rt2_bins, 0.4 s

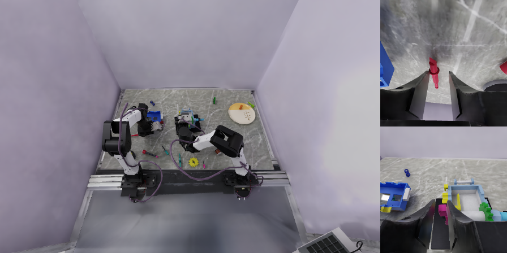R 362 63 147, 99 14 3, 14 -99 -6, 23. L 309 312 40, 5 -7 -100, -99 -11 -4, 36. Camera -196 22 937, 53 -3 -85, -2 -100 2

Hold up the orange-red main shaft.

0 128 128 128 128 128 128 189 127 129 118 128 128 127 147
